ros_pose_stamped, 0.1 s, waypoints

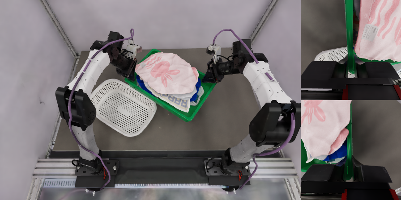R 376 -215 200, 36 69 -63, 76 -61 -23, 13. L 402 138 183, 24 -45 -86, -59 -77 24, 14. Camera -110 18 860, 49 3 -87, 0 -100 -4
right_pose: {position: {x: 0.3756, y: -0.2154, z: 0.2004}, orientation: {x: -0.834, y: -0.349, z: -0.328, w: 0.274}}
right_gripper: {position: 0.0125}
left_pose: {position: {x: 0.4019, y: 0.1377, z: 0.1830}, orientation: {x: 0.922, y: -0.282, z: 0.188, w: 0.187}}
left_gripper: {position: 0.0141}

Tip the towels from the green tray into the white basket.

right_pose: {position: {x: 0.3899, y: -0.1497, z: 0.2053}, orientation: {x: -0.837, y: -0.357, z: -0.327, w: 0.255}}
right_gripper: {position: 0.0000}
left_pose: {position: {x: 0.4090, y: 0.2032, z: 0.1799}, orientation: {x: 0.917, y: -0.289, z: 0.192, w: 0.195}}
left_gripper: {position: 0.0000}
